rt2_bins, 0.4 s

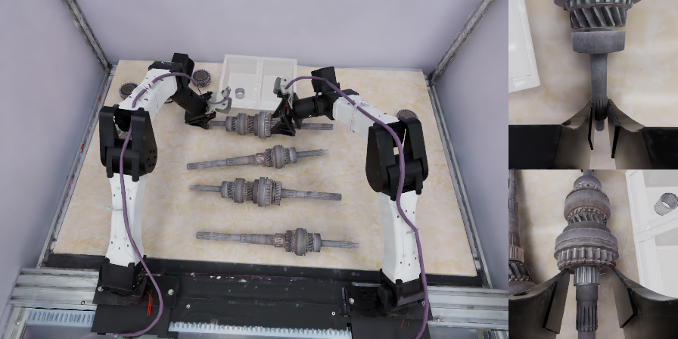R 492 -23 58, 8 89 -44, 100 -9 1, 55. L 504 188 23, 5 -54 -84, -99 5 -9, 17. Camera -81 16 840, 46 2 -89, 4 -100 0

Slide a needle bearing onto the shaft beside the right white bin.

0 131 120 155 127 128 117 97 128 128 128 128 128 128 255
